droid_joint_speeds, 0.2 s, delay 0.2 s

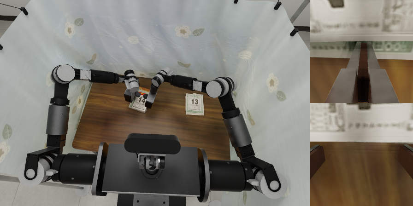R joints -156 -111 -51 61 -30 52 -22, 483 41 44, 4 13 -99, 96 -28 0, 70. L joints -23 91 39 -85 -121 57 38, 516 155 43, 0 1 -100, -96 28 0, 0. Camera -92 -7 1182, 45 1 -89, 4 -100 1

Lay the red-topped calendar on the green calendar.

[-0.08, -0.04, -0.06, -0.19, 0.04, 0.08, -0.01, 0.05, 0.08, 0.01, 0.01, 0.16, 0.01, 0.05, 0.13, 1.00]
